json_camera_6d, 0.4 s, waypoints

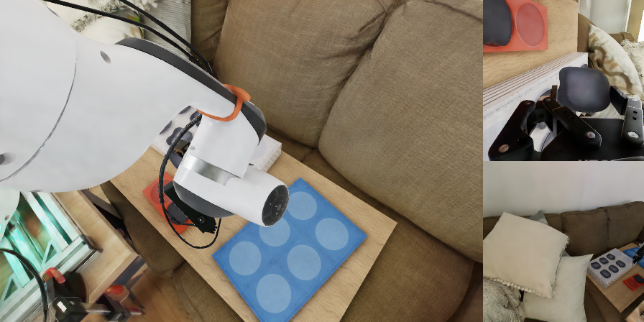R -149 -2 647, -60 -21 78, -44 -72 -53, 74. Camera 880, -11 -50 -86
{"arm": {"position": [-0.149, -0.002, 0.647], "rotation": [-0.670, 0.662, -0.336, -0.443, -0.720, -0.534], "gripper": 0.074}}

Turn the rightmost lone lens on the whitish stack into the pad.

{"arm": {"position": [-0.219, 0.006, 0.644], "rotation": [-0.329, 0.944, -0.006, -0.749, -0.265, -0.608], "gripper": 0.034}}
